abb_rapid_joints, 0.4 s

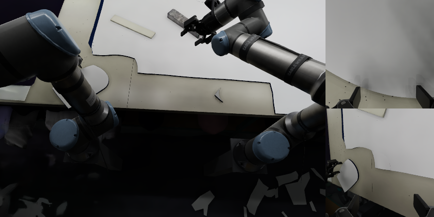R joints -54 -92 -112 -42 120 42, 452 -69 271, 0 62 -79, 0 -79 -62, 88. L joints -53 -97 -134 -39 90 159, 397 529 23, 0 0 -100, -85 53 0, 87. Camera -178 25 955, 39 0 -92, 5 -100 2
T_ROB_R: MoveAbsJ [-53.8,-91.6,-111.6,-42.1,120.1,42.2], vmax, fine, tool0;
T_ROB_R: g_MoveTo 87.6;
T_ROB_L: MoveAbsJ [-53.2,-96.6,-134.1,-39.5,90.0,158.5], vmax, fine, tool0;
T_ROB_L: g_MoveTo 87.4;

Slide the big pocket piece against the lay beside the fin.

T_ROB_L: MoveAbsJ [-31.7,-84.2,-146.9,-38.9,90.0,118.5], vmax, fine, tool0;
T_ROB_L: g_MoveTo 87.5;
